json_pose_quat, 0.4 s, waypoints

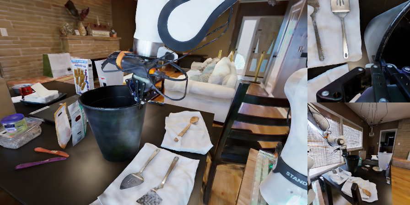R 474 139 266, 16 1 -99, 98 8 16, 5. Camera 155 496 483, 54 -74 -39, -80 -60 3
{"arm": {"position": [0.474, 0.139, 0.266], "rotation": [0.057, 0.674, 0.734, 0.058], "gripper": 0.005}}

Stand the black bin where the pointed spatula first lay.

{"arm": {"position": [0.475, 0.139, 0.260], "rotation": [0.065, 0.679, 0.728, 0.067], "gripper": 0.000}}
